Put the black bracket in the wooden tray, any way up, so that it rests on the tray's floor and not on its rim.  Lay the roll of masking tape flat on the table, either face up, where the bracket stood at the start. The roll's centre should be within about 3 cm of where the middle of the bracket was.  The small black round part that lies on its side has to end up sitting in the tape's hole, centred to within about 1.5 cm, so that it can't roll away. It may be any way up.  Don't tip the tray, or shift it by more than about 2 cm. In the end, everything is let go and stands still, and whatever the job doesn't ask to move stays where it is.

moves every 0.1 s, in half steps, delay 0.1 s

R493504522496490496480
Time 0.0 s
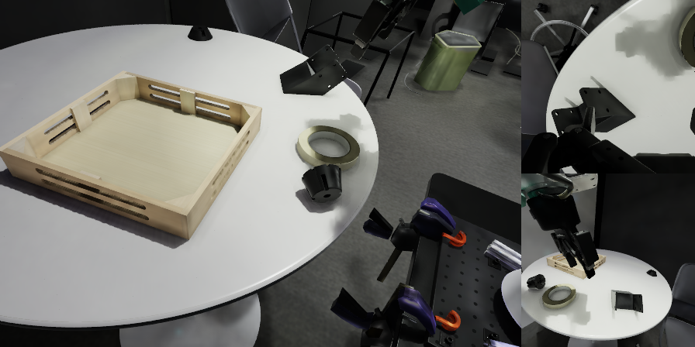C543 R556555395486595530435514426088e642453297

R486510543492478494480
R476518579485452483463
R465524608477430477473
R458534624471414469482
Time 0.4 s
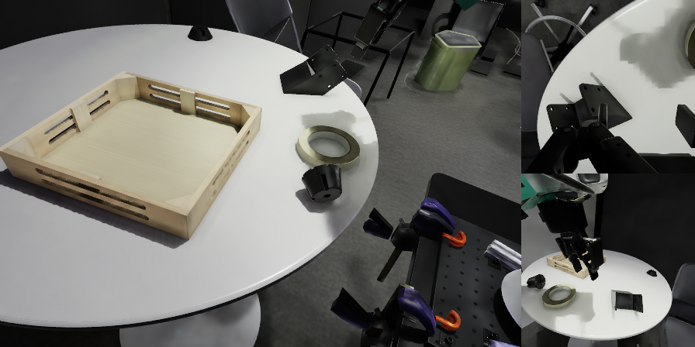C543 R556556398486595526442514420066e641452300

R454544632470408467492
R452562618473414469500
R455576602477424471500
R465586570483448479500
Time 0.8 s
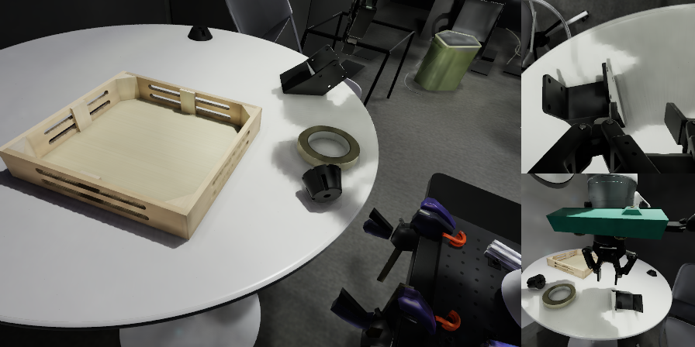C543 R552562415493600507487506401048e622452319

R474586545489468487500
R485574525494484494500
R491560516496490498500
R489542516
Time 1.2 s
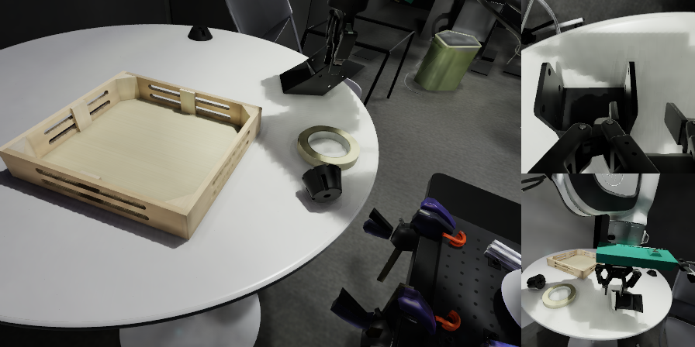C543 R550577420501600500504500400048e607457330

R489534516
R487520515
R489508514
R489500514
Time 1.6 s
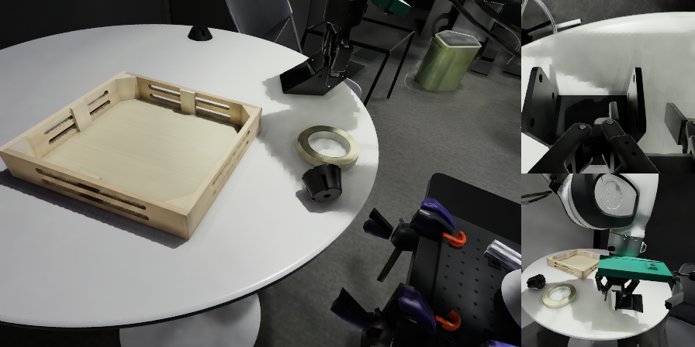C543 R550582420502600499505499400048e604459332

R489496514
R489496514
R489496514
R491496512
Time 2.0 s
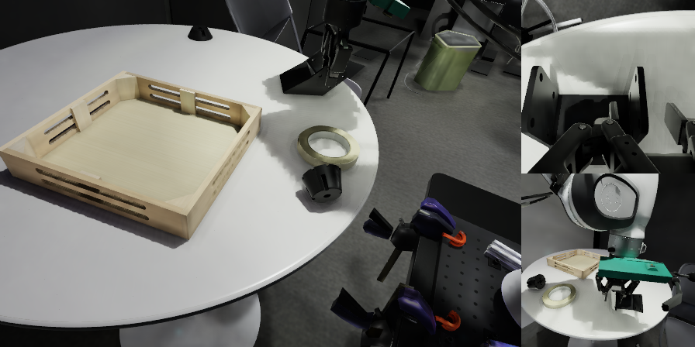C543 R549582420501600499506499400048e604459332

R496498510
R498500506
hold
hold
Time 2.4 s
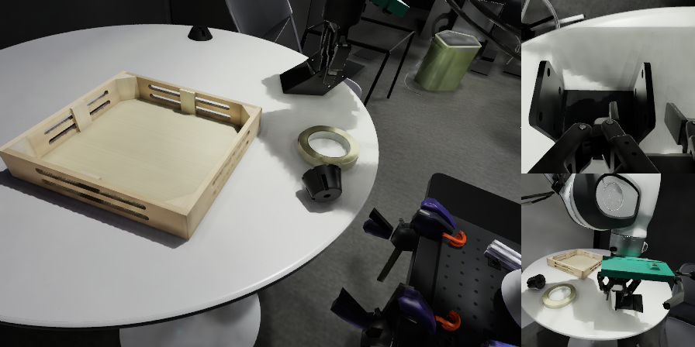C543 R548582422500600500506500400048e604459332

hold
hold
hold
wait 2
R500498500500502500460
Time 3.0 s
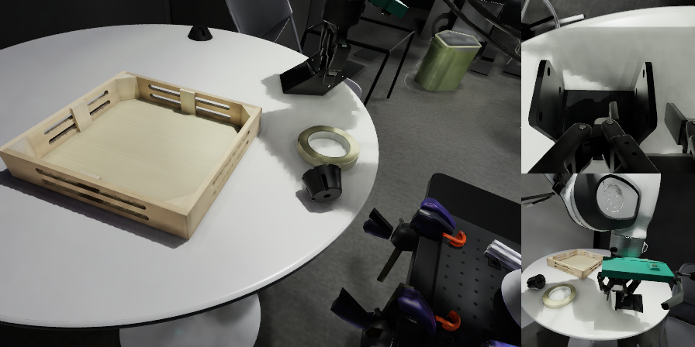C543 R548582422500600500506500400048e603459333

R498496502500502500460
R498498502500502500460
R498498500500500500464
R500500498500500500473
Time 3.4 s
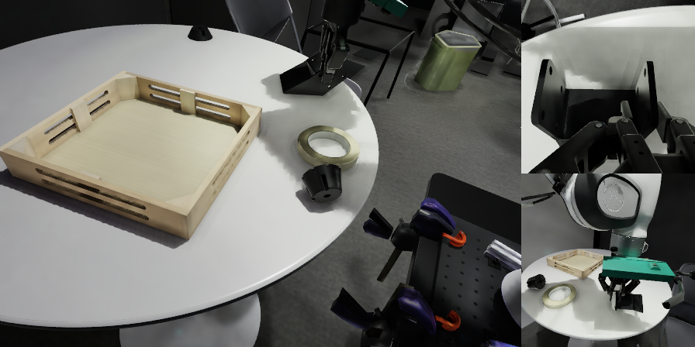C543 R548582422500600500506500400027e603459333

R500500498500500500483
R500500498500500500492
R500500498500500500494
R500482498500500500494
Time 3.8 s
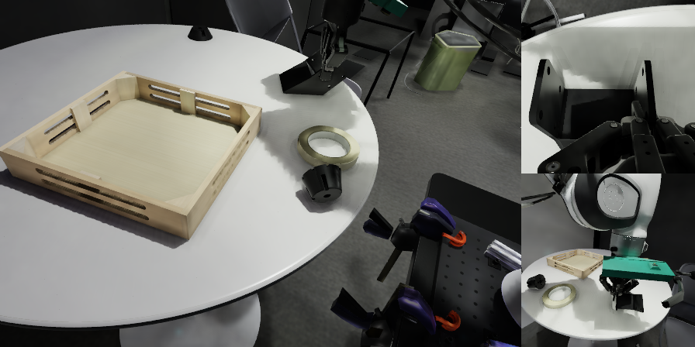C543 R548582422500600500506500400006e604459333

R500464500500500500494
R500428498
R504394496
R508384490
R515388489
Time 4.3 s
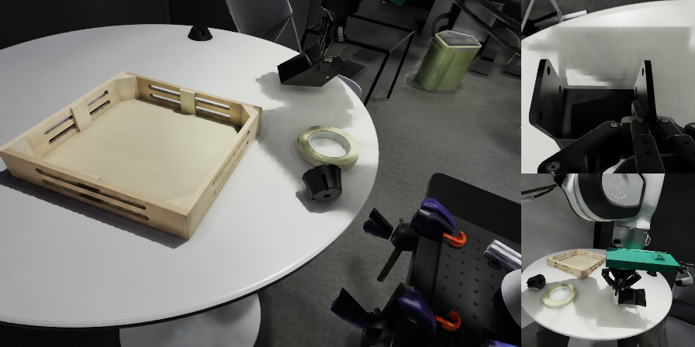C543 R546575423498600500507501400006e605459332

R519420487
R521454487498504494494
R521478489498504492494
R518488491498504492494
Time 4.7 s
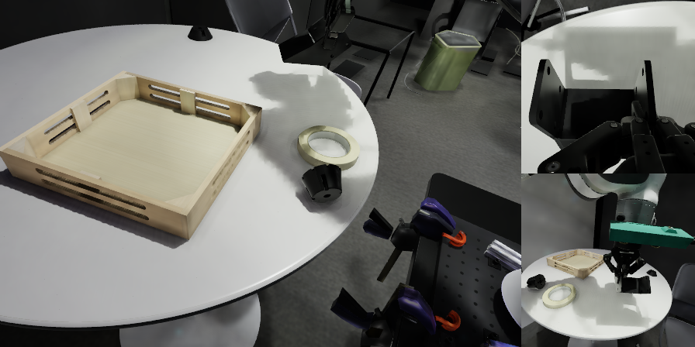C543 R546564423497600500507501400006e609456329

R518490491498504492494
R516490491500502492494
R512488493
R506488494
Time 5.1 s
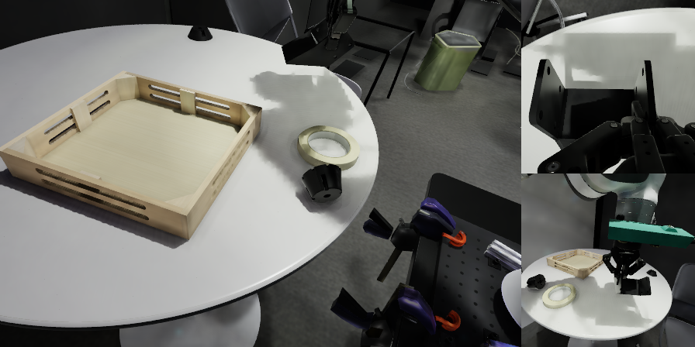C543 R547565423499600500506500400006e609456329

R502490494
R500494496
hold
hold
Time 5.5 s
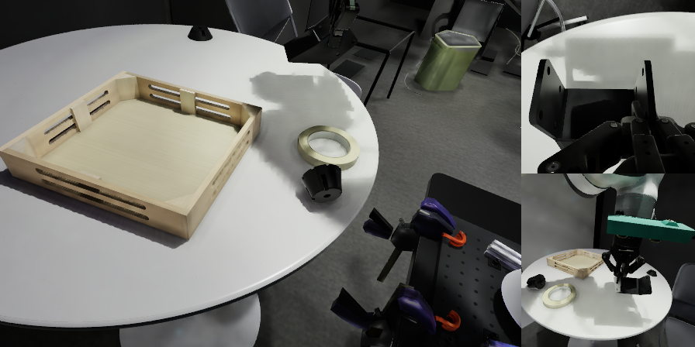C543 R548563422500600500506500400006e610456328

hold
R502504500
R502504500
R502504500
R500504498
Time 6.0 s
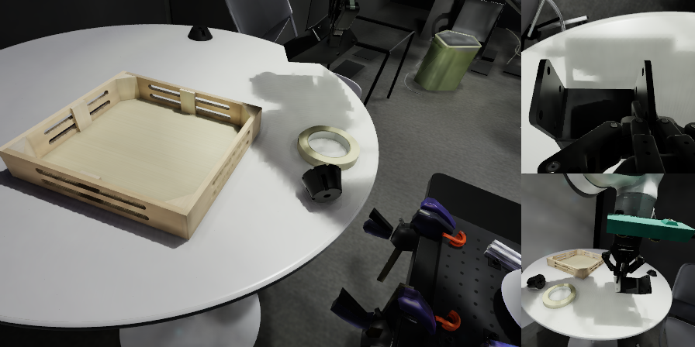C543 R548563422500600500506500400006e610456328

R500504498
hold
hold
hold
hold
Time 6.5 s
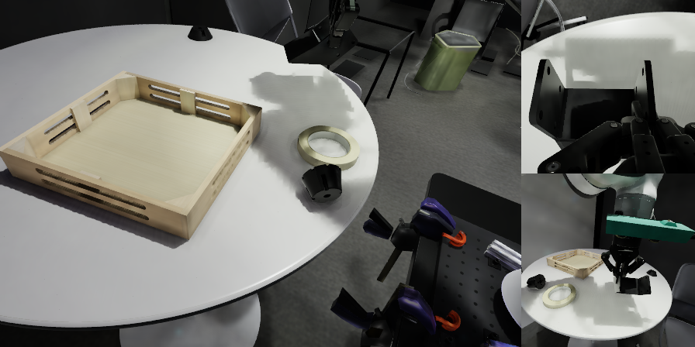C543 R548563422501600500506500400006e610456327

hold
R485500487
R467500472
R435498441
R406496414
R385494391
R376492378
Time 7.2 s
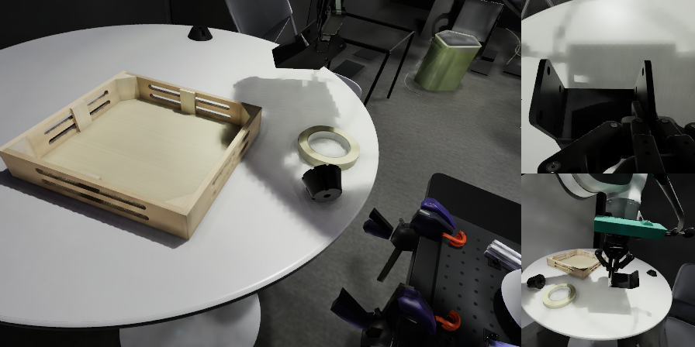C543 R541563416501600500506500400006e609456326

R376490376
R378490378
R377488382
R375486388
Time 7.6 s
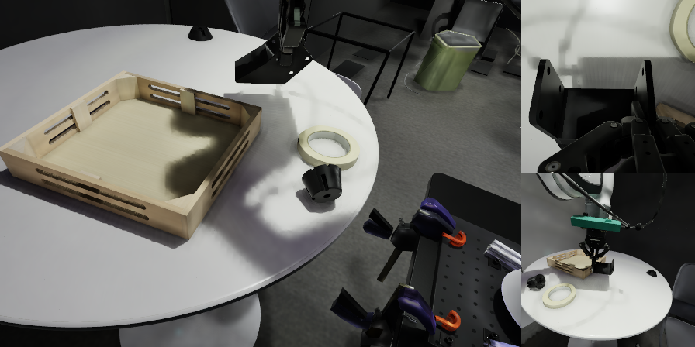C543 R519563394501600500507500400006e606456322

R369488392
R365492394
R365500398
R367504400
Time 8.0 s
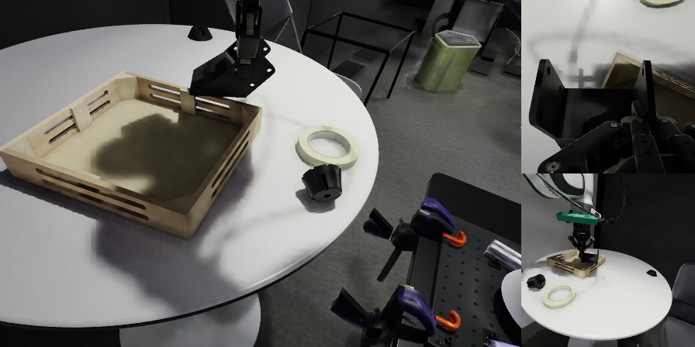C543 R503561377499600501507501400006e602456319

R376516412
R386526421
R405546441
R420560456
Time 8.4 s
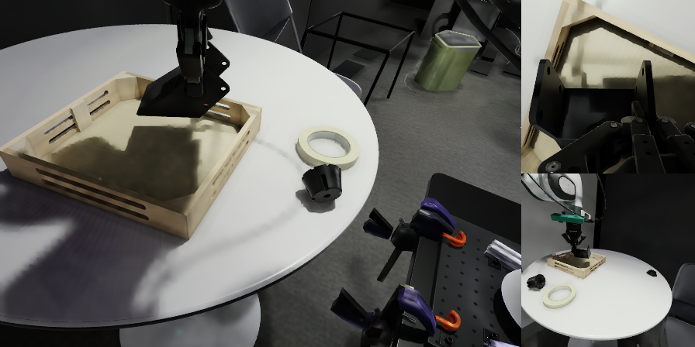C543 R484562358499600501507501400006e593460318

R443572477
R456576492
R466570502
R472560505
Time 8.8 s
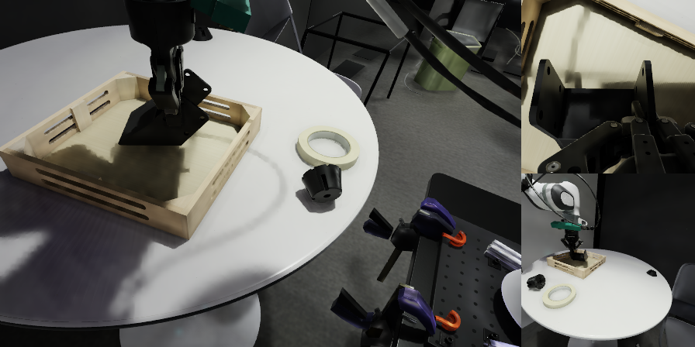C543 R478572353502600500507500400006e585465318

R474548505
R476540503
R478528503
R480520503
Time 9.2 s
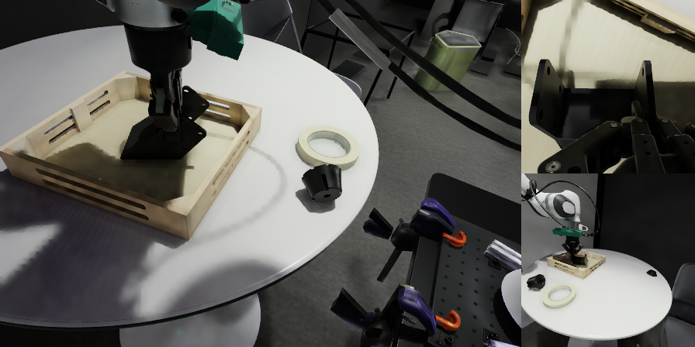C543 R477579353502600501507500400006e582467319

R482512501498502504534
R482508501498502504534
R482508501498502504532
R484508501498502504523
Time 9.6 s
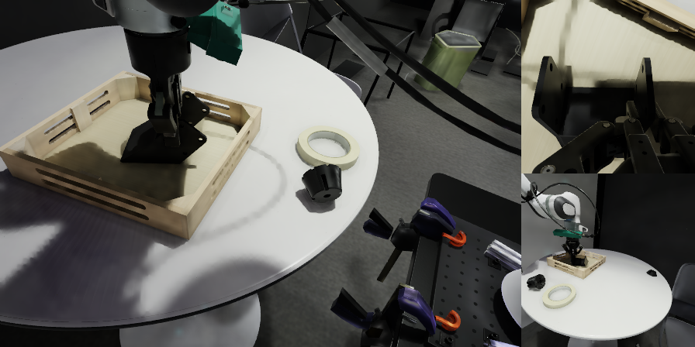C543 R477580353502600501507501400021e581468319

R486508501498502504514
R488508501498502502505
R492506502
R494504500
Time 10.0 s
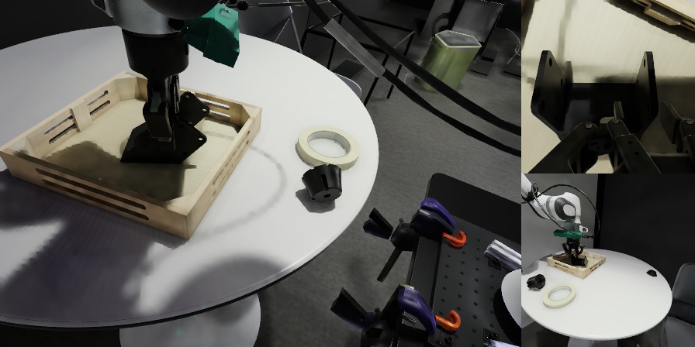C543 R475581354500600500506500400040e581468320

hold
hold
hold
R502498498
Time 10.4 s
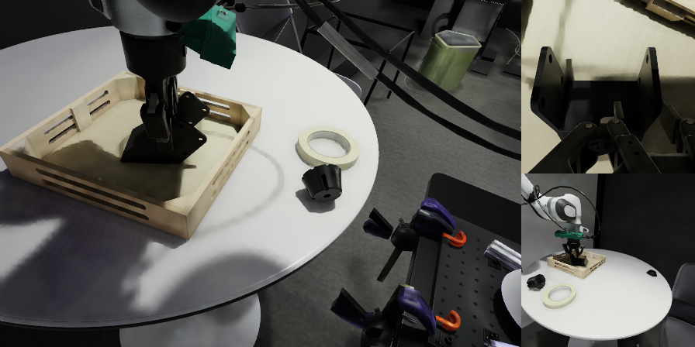C543 R475581354500600500506500400040e580469320

R502498498
R502498498
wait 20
R504500500
hold
hold
R502478500
R502456500
R504428500
R506408502
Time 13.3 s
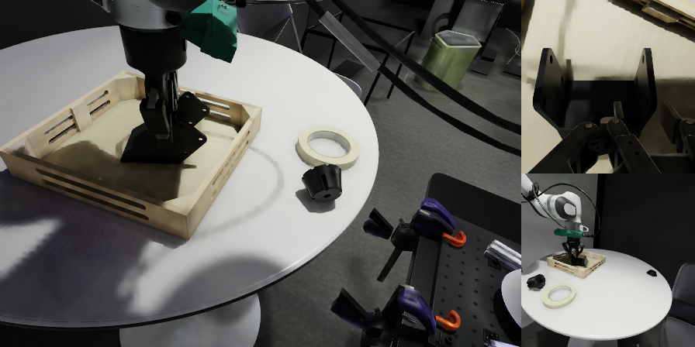C543 R475578354501600500505500400040e582468320

R527414513
R549428522
R586460538502498500510
R618490548502498500510
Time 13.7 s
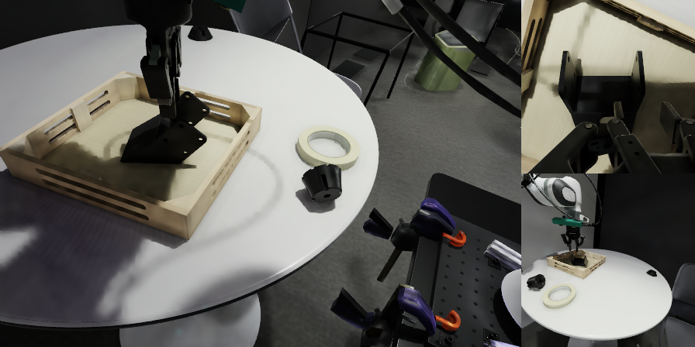C543 R478565355500600500505500400040e588463319

R650518555500498500511
R667532560
R673540562
R675542560504500506500
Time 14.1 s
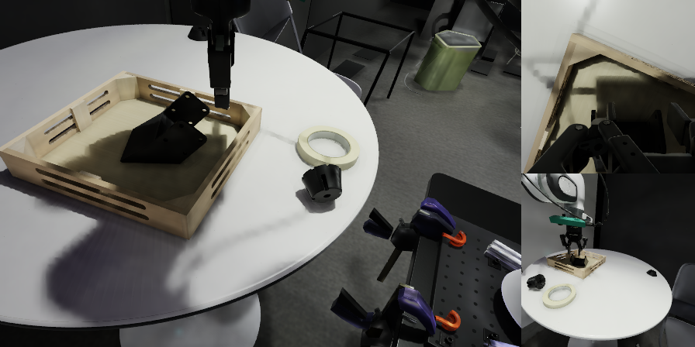C543 R499566364503600498505498400052e599458318

R674542556504498508500
R670540556506498508500
R656544551506498508500
R642546549508496506500
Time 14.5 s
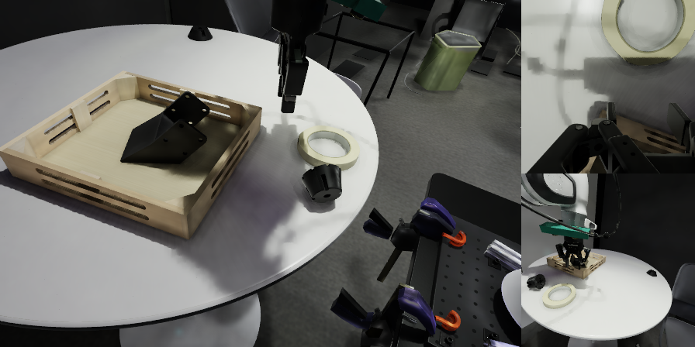C543 R524572374503600497504497400052e612453317

R612558539508496506500
R587566532508496504500
R549570522510496504500
R523570515510496502500
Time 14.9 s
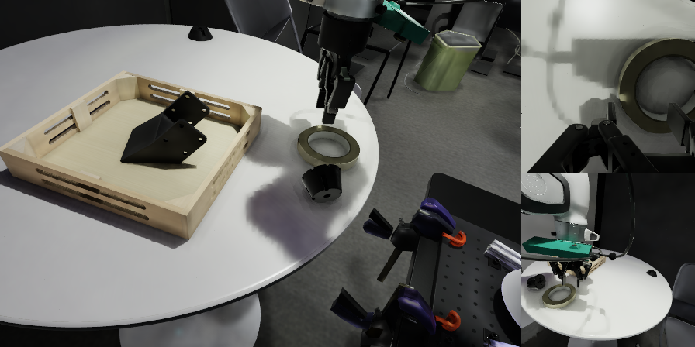C543 R542581379501600496504496400052e618452316

R505560514508496502500
R497556516508496502500
R491540518508496502500
R491528518506498502500
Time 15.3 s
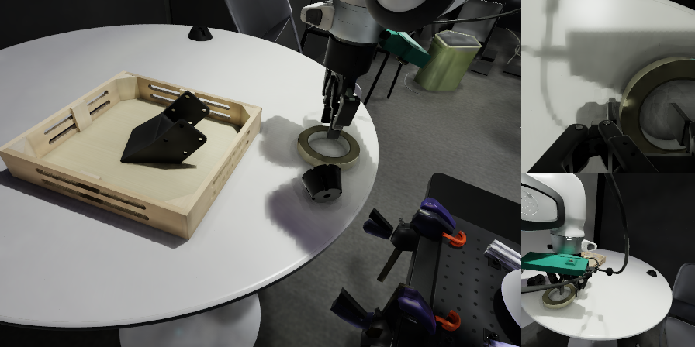C543 R545588379501600497505497400052e617453318

R489518516506498502500
R489512516506498504500
R487508515506498504500
R489508514506498504500
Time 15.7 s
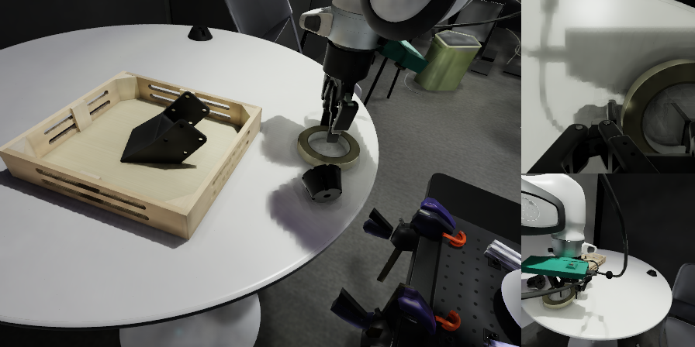C543 R545590379501600498505498400052e615453319

R491510512
R496508508
R498506504
hold
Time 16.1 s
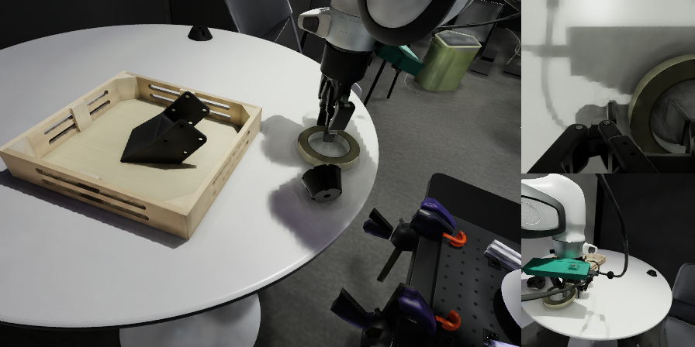C543 R544591381500600500506500400052e614453319

hold
hold
hold
R500496500500500500460
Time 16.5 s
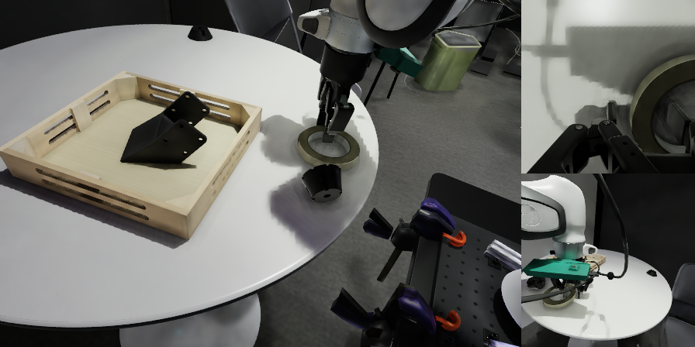C543 R544591381500600500506500400052e613453319

R498496502500500500460
R498496502500500500460
R498496502500500500460
R498496502500500500469
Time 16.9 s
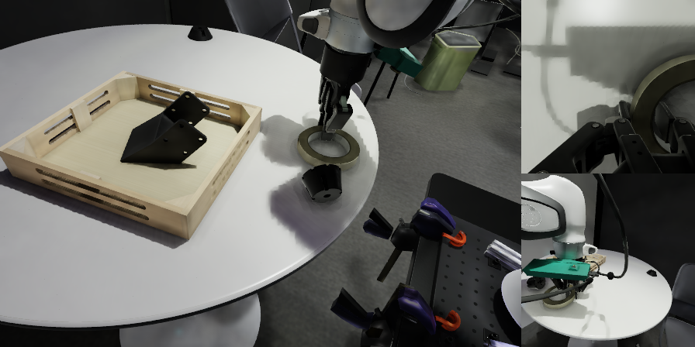C543 R544591381500600500506500400031e613453319

R498496502500500500479
R498496502500500500479
R498496502500500500480
R498484502
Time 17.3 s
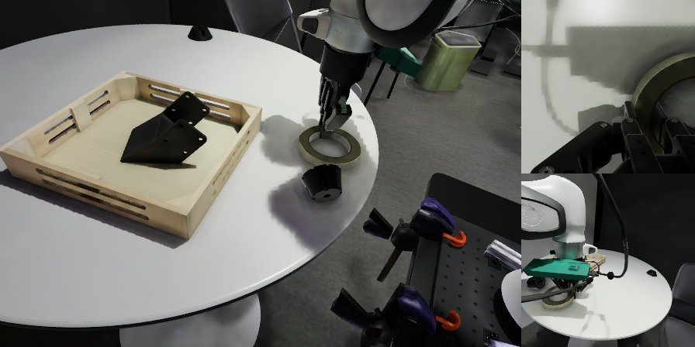C543 R543591381500600500506500400020e614453319

R498472502
R500450500
R504430498
R508424494
R510426492
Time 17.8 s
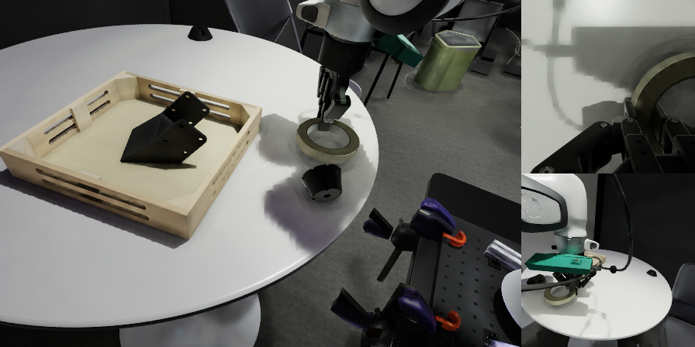C543 R542586382498600501506501400020e616453318

R512448491
R512470491
R512486491498502494490
R512494491498502494490
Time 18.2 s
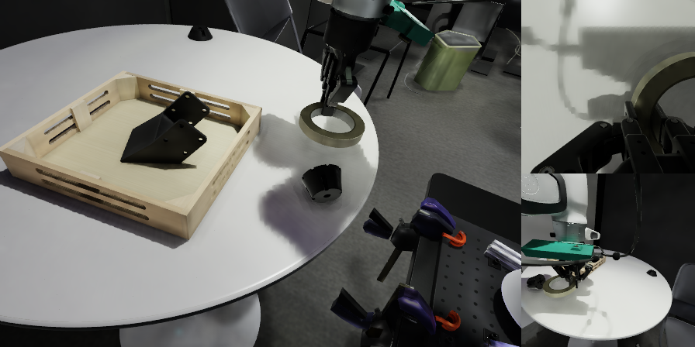C543 R542579382497600501507501400020e621452316

R512496493498502494490
R510494492498502494490
R508494494
R504492496
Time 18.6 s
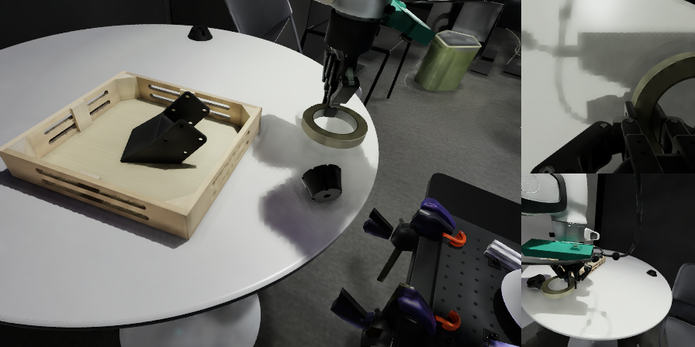C543 R543579382499600500507500400020e621452315

R500494498
R500496498
hold
hold
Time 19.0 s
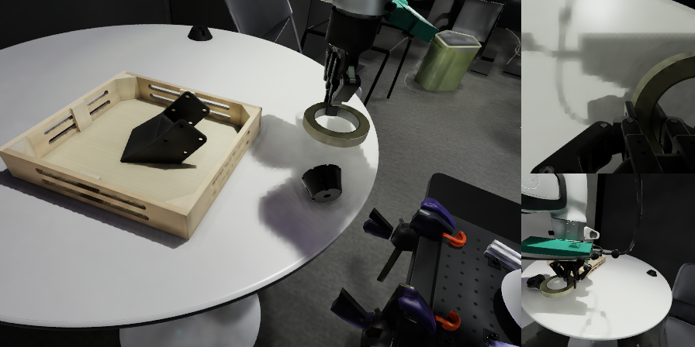C543 R543578381500600500506500400020e621452315

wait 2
R499502524
R498500548
R493500600500494500490
R491504644500490500490
R487510682498486498490
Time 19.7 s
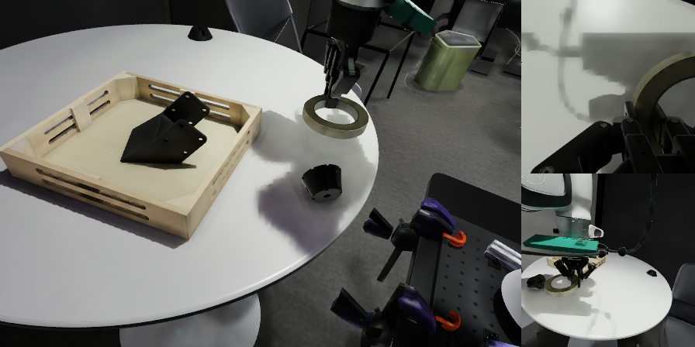C543 R543576388499600501506501400020e620452317

R483516699496484498490
R475522701496484498490
R471526699496482500490
R468536681496484500490
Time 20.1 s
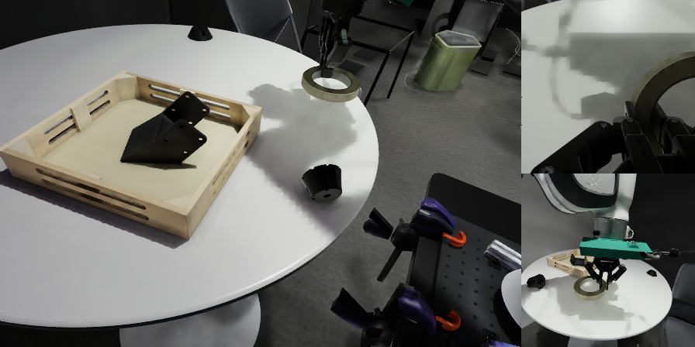C543 R544574414500600502511502401020e609456327

R468544667496484500490
R472560633496488500490
R473570607496490500490
R475576569496492500490
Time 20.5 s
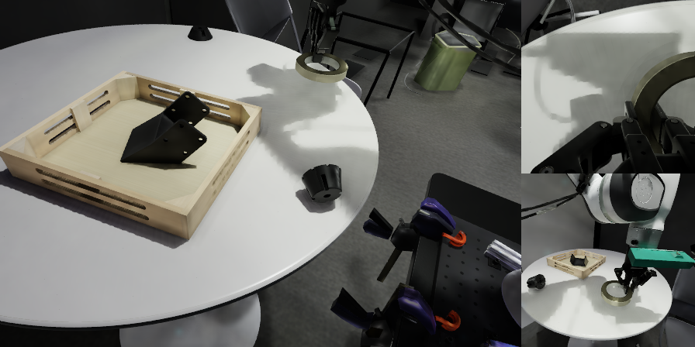C543 R543578436501600501516501401020e599464340

R476574541496494502490
R479564523498494504490
R481556515498494504490
R483540515500494506490
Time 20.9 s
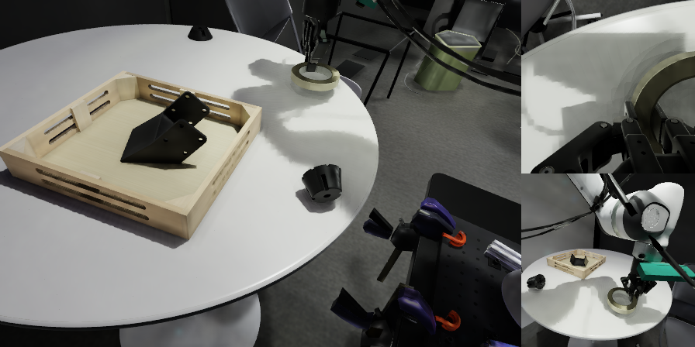C543 R542586441503600499517499401020e593470346

R483530517502496506490
R483522519502496508520
R483520519504496508520
R485518517504496508520
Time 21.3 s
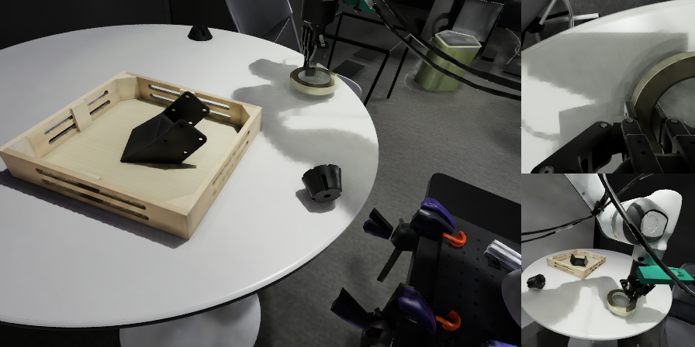C543 R542588441503600499517498401023e593472347

R485520515504496508513
R489520512502496504500
R494516508
R496510506
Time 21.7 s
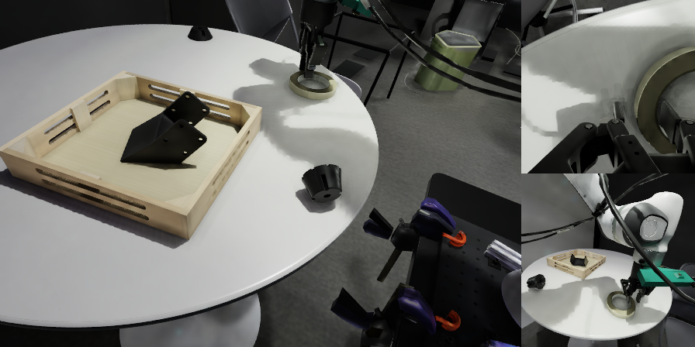C543 R540590442501600500518500402040e592472348

R496502504
hold
R500496500
R500496498
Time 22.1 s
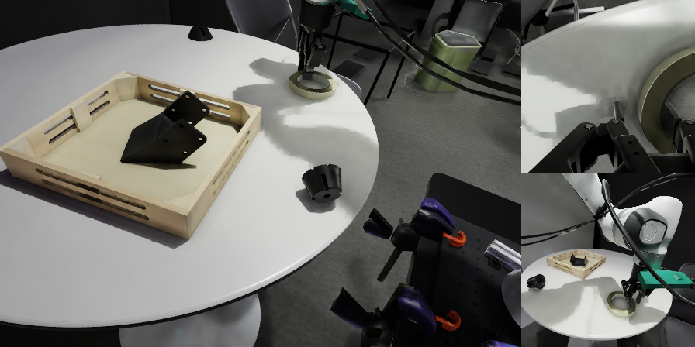C543 R540591443500600500519500402040e591473349

hold
hold
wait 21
R502478500
R502454500
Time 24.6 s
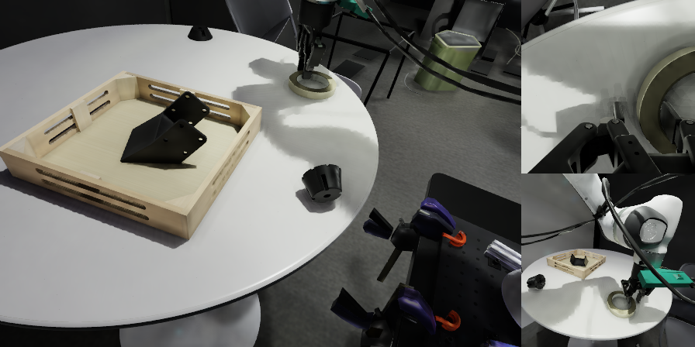C543 R540591443500600500519500402040e592473348

R502424498
R502400496
R503400476504502500509
R504408458504502498509
